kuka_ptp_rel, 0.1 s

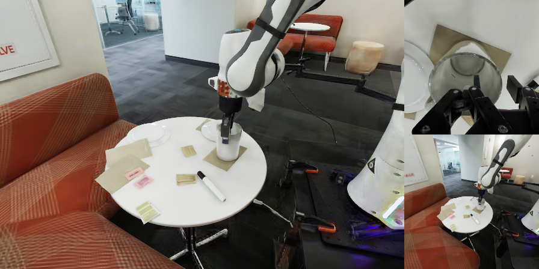R joints -5 12 -14 -147 9 160 -25, 424 -156 111, 1 0 -100, 5 100 0, 40. Camera 375 496 566, 17 -81 -57, -98 -21 1

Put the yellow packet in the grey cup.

PTP_REL {A1 0.00, A2 0.01, A3 0.02, A4 0.04, A5 -0.03, A6 -0.05, A7 0.06}
GRIP(39.6)
